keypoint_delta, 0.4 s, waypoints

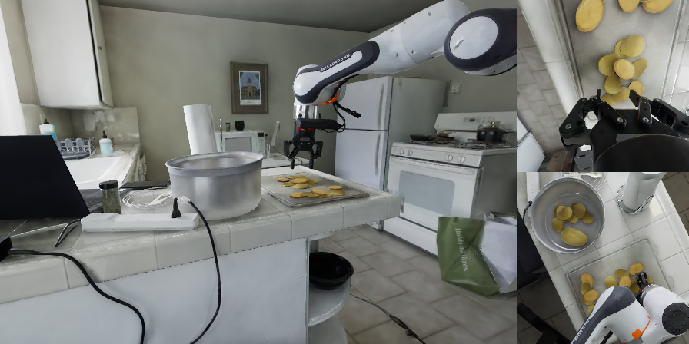R 153 188 947, -7 100 -2, -97 -8 -22, 69. Camera 243, -1 21 98, 100 3 0

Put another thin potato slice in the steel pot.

R502540502499502499490498499
